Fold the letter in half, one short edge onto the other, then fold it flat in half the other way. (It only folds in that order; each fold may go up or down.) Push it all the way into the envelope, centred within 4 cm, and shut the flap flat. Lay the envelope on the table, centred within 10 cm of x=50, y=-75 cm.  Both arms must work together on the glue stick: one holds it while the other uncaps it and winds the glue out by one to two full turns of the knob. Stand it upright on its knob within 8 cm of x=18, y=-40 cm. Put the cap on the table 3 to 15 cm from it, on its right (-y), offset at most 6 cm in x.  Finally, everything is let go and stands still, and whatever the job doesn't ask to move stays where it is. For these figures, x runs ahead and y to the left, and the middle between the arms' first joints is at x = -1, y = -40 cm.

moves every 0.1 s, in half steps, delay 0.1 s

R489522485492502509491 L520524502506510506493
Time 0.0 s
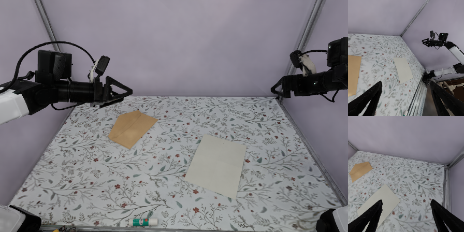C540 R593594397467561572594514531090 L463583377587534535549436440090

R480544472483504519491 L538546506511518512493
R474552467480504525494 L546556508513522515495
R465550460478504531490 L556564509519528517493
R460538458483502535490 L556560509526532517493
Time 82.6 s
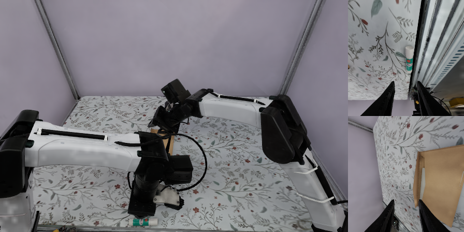C540 R478633391436572527573568493045 L473643317478597499498499400041

R497534502496502493500 L487522498503500514500
R498532501496502493500 L489516497502500511500
R500524500497502495500 L492506498501500506500
R500518500 L493500500
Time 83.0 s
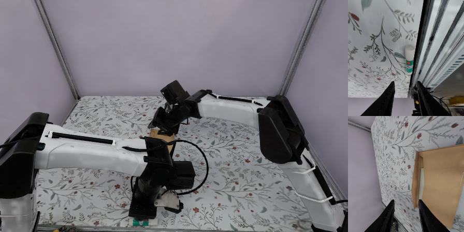C540 R478635391437573527574567492045 L472645316473596500498499400041

R500518500 L493500500
R500518500 L495500499
R500518500 L495500499
R500518500 L495500499
R500518500 L495500499
R499518498 L495500499
R499516498 L495500499
R497512499 L496500500
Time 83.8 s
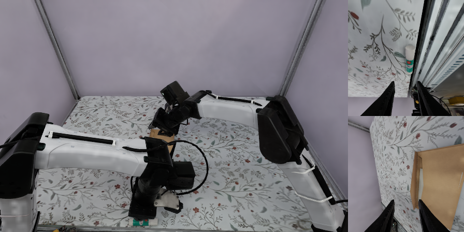C540 R478637391438574527575566491045 L472645316472596500498500400041

R497504499
hold
hold
hold
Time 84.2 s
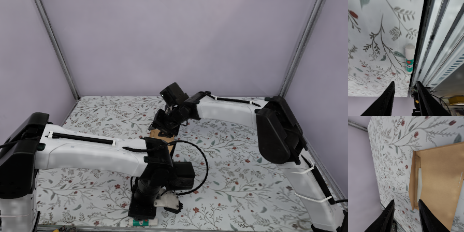C540 R478638391438574527575566491045 L472645316472596500498500400041

hold
R487520501 L498526489496498500500
R476542502 L501550481491496501500
R478560501 L501570478488494500500
R483568503 L508582477490494499500
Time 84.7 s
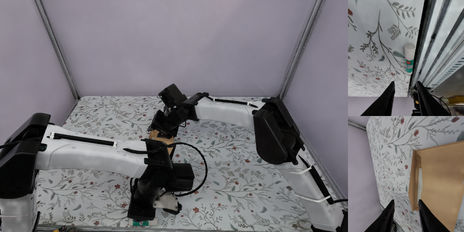C540 R476643391439575525576564491045 L470649316470595499499499400041

R494554506 L512576481491496496500
R504546507 L517564486493496492500
R506534506 L518542487494496490500
R506524506 L516526491495496491500
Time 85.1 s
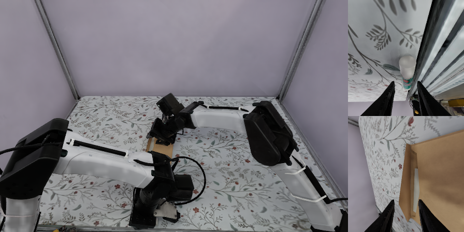C540 R475650390439575525576564491045 L470658315469595498500497400041

R504510507 L513516490493498492500
R502506508 L510514490494498494500
R506510506501500502460 L507512489494498497500
R507510505500500500460 L506512490494498497500
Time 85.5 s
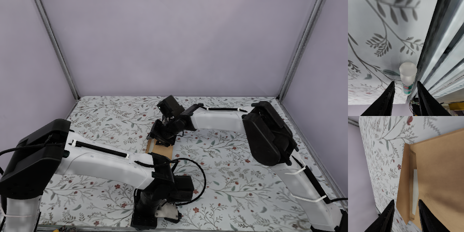C540 R475650391438574526575565491030 L471659315470596498500498400041

R507510505500500500471 L506512490494498497500
R506510503 L506512490494498497500
R506510503 L506512490494498497500
R506510503 L504512491494498497500
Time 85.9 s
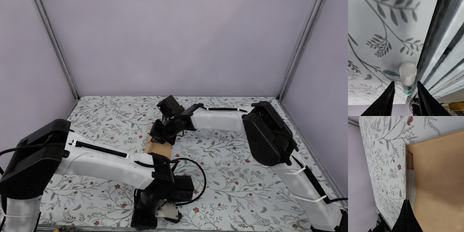C540 R475650391438574526575565491001 L471659315470596498500497400041

R506510503 L504512491494498497500
R504510500 L504510491495498499460
R502508499 L502508492496500498460
R502506499 L500508493497500499477
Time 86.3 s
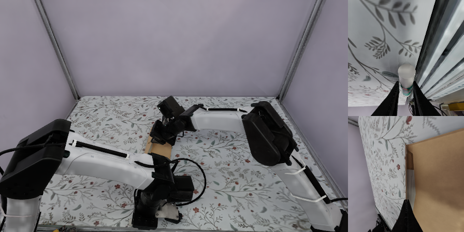C540 R475651390438574526575565491001 L471659314471596496501497400018

R500504500 L501508495497500499483
R500504500 L501508495497500499483
R502504499 L501508495497500499483
R502504499 L501508495
L501508495
R514476504 L501508495
R525450507 L501508495
R530436508 L501508495
R553428516501504502500 L506478499496498498490
R572418521502506503500 L510450506494496494490
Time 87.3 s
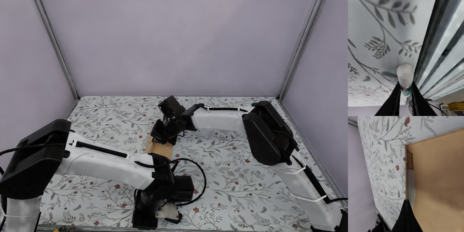C540 R477650392440576526576564490001 L471659314471596496501497400018

R582412522504508507500 L516420512492494493490
R560418516506504506500 L516420512494496494490
R559430515508504509500 L529424518492490486490
R562444515508504509500 L532436519488486484490
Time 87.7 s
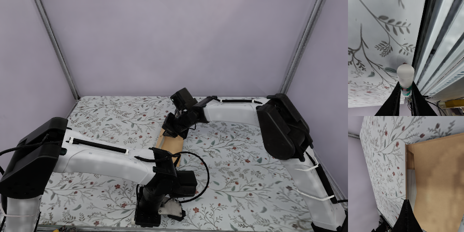C540 R489644397441575530575565485001 L475654314474596493503493400018

R581458516506506510500 L542438522483482478490
R558450520509504511500 L539444519488484479490
R559440531512506514500 L542454517485484478490
R559434531515504514500 L543462515484484479490
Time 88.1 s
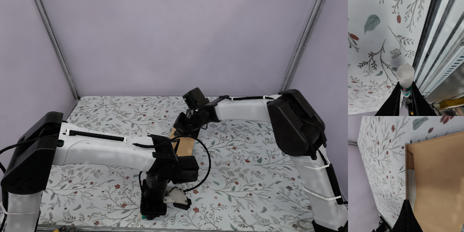C540 R501646399443576532574564478001 L480650316482597484510486401018

R573440527515506514500 L557462516482480476490
R553442520514502513500 L548466519488482479490
R557440527514504513500 L549470518487482477490
R557442527514504513500 L556470517486480476490
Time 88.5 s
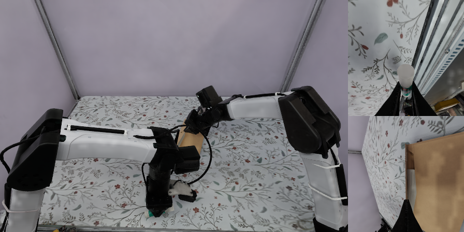C540 R512645402444574536571566475001 L485648317491597476515478404018

R572448525512506514500 L568468521483476471490
R555448519513504511500 L560470523487480473490
R561446525513504511500 L560468523485480474490
R561444525516504512500 L563466521484480472490
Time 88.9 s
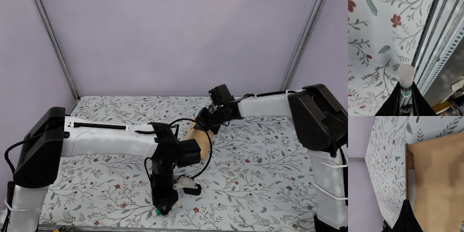C540 R523645406445573540568568471001 L491647318501595469521469407018

R571448524514504513500 L574462524482476469490
R554450518513502511500 L560464523487480473490
R558448524515504510500 L561460525486480471490
R560448523515504510500 L564456528484480468490
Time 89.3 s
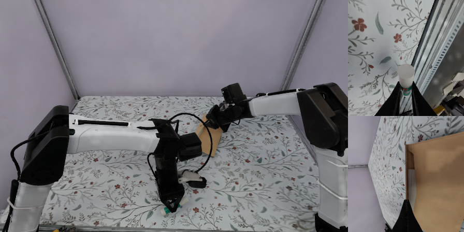C540 R534645410445571544564570468001 L497646319511592463526461412018

R572452521513504511500 L573452532482480464490
R553452516512502509500 L561456530487484469490
R561450522514504508500 L562452531485484470490
R560452521514504508500 L562448531483484466490
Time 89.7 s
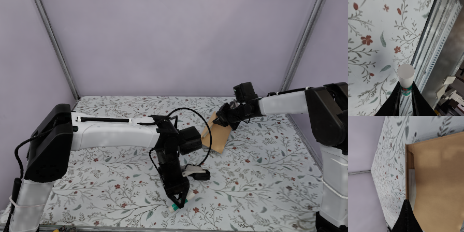C540 R545644413447570548561571464001 L503645321522587457528452417018

R570452522515504510500 L569444536481482463490
R553454516514502508500 L558448533486484467490
R560454521514504508500 L559442538486486467490
R559454519514502508500 L561434539484486463490
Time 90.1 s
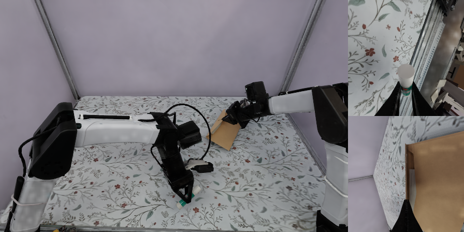C540 R556644416448568552557573461001 L508643324534581452529443423018

R570454522514504508500 L567428545479486459490
R577468522514504508500 L570420554476486454490
R584484526513504506500 L573410562474486450490
R558488517512498505500 L563414554479490455490
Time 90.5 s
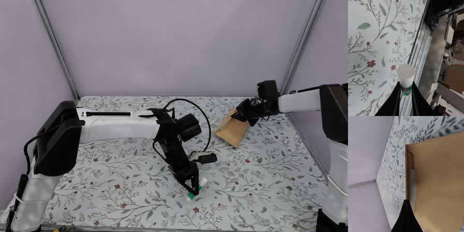C540 R568643420450565557552575460001 L515638329547570447526431432018

R542510513509494504500 L560404556477492451490
R532532512506492503500 L556396558476494449490
R523534508505492501500 L549402553480496454490
R514534504505490501500 L546398561478496450490
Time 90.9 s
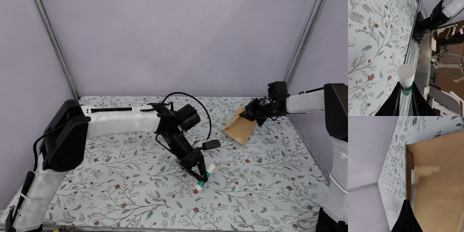C540 R575647423450564558551576460001 L522631336560555442518420442018

R509524504506492503500 L545392562477498448490
R504514502508492502500 L541398555480498454490
R499510498506492503500 L542390561480498449490
R498502497505494501500 L537388560480500449490
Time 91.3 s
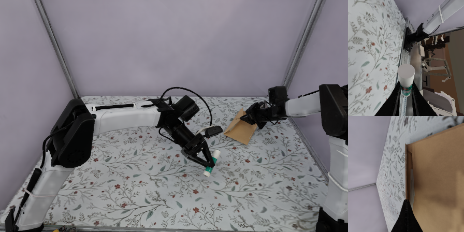C540 R576651423449564558552576461001 L528625343569539439508413452018

R498494497505494501500 L535390556483500450490
R498494497504494502500 L526406545491502459490
R498494497504494502500 L513422531496502470490
R498494497504494502523 L505436518501504478490
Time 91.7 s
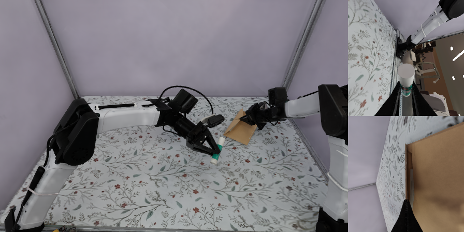C540 R576651423449563559552577462001 L532618348575524438496408460018

R498496497504494502523 L502446515503502482490
R498494497504494502519 L500452516504502484490
R498496497504494502500 L500454516507502484490
R498496497503494501500 L497456515507502484490
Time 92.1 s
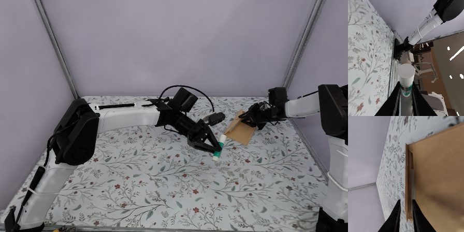C540 R576651423449563559552577463023 L532616348575522437495408462018

R498496497 L497456515507502484490
R508484486 L497456515507502484490
R515474478 L497456515507502484490
R521468472 L497456515507502484490
R516464475 L497456515507500484490
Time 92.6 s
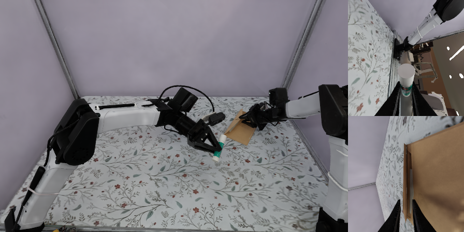C540 R578653422449564558552576461023 L532616348575522437495408462018

R510448478506494503500 L497456515507500484490
R505442481508494502500 L497458515508500486490
R504446479506494503500 L496460514506502487490
R507450480505494501500 L496460514506502487490
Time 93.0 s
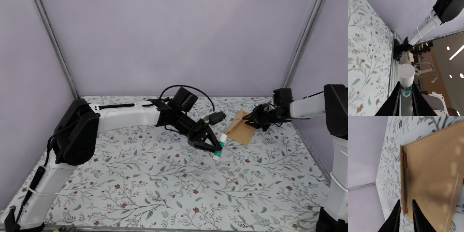C540 R580650420449564558552576461023 L533616348575521437494408461018

R507452480505494501500 L496460514506502487490
R506456478504494502500 L496460514506502487490
R506456478504494502500 L496458514506502487490
R503458482506494503500 L496458514506502487490
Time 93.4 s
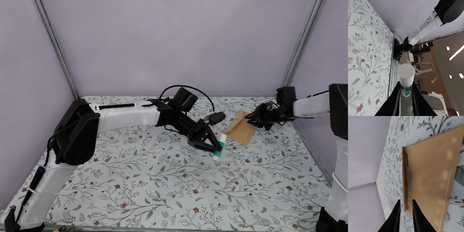C540 R582648419449564558552576461023 L533616348575522437494408462018

R500462484506494503500 L497458515508502486490
R497466486505494501500 L497458515508502486490
R497466490505494501500 L497458515508502486490
R495466491505494501500 L496458514508500486490
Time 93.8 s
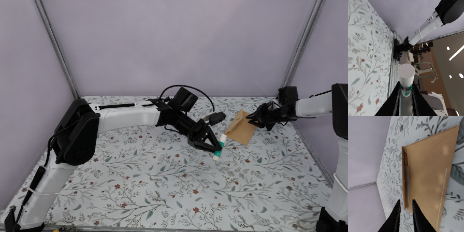C540 R582648418449564558551576461023 L533616348575522437494408462018

R496466493505494501500 L497458515508500486490
R496464493508494502500 L497458515508500486490
R496464493508494502500 L497458515508500486490
R496464493508494502500 L497458515508500486490
R496464493508494502500 L497458515508500486490
R497464495508494502500 L496460514506500487490
R496464493508494502500 L498460513506500487490
